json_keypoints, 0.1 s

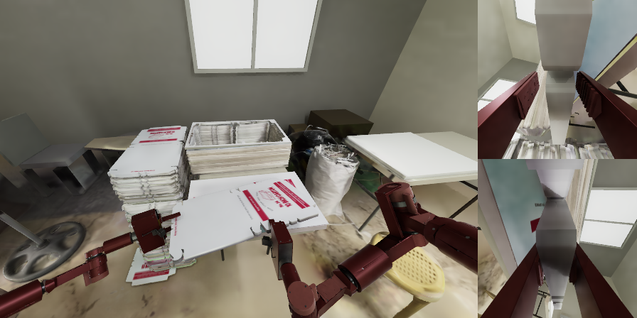R 469 -132 115, 96 7 -26, 25 9 96, 17. L 521 263 70, 49 -87 -4, -25 -9 -96, 44. Base. Head 0 34. Camera 93 0 698, 82 0 -58, 0 -100 0
{"right": {"points": [353.8, -139.8, 146.3, 464.8, -133.2, 97.6, 474.1, -129.9, 133.4]}, "left": {"points": [463.0, 367.5, 75.0, 513.5, 259.9, 39.1, 529.3, 265.7, 100.7]}, "base": [0.0, 0.0, 0.000], "head": [0.000, 0.590]}

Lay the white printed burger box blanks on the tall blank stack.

{"right": {"points": [353.8, -139.8, 146.4, 465.6, -132.9, 100.4, 473.4, -130.1, 130.7]}, "left": {"points": [464.2, 366.8, 74.5, 515.5, 259.4, 41.8, 529.6, 264.6, 97.1]}, "head": [0.000, 0.591]}
